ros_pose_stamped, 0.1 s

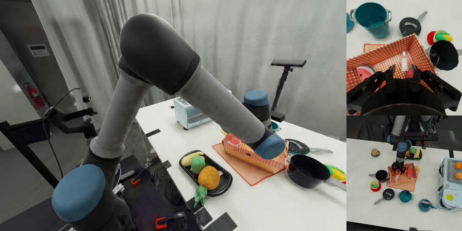R 703 -190 101, 37 -15 -92, -22 -97 7, 49. Camera 105 -327 558, 49 73 -48, 80 -60 -10
pose: {position: {x: 0.7032, y: -0.1902, z: 0.1006}, orientation: {x: 0.974, y: -0.103, z: 0.194, w: 0.056}}
gripper: {position: 0.0486}

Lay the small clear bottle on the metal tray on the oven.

pose: {position: {x: 0.7023, y: -0.1899, z: 0.0948}, orientation: {x: 0.975, y: -0.103, z: 0.191, w: 0.055}}
gripper: {position: 0.0485}
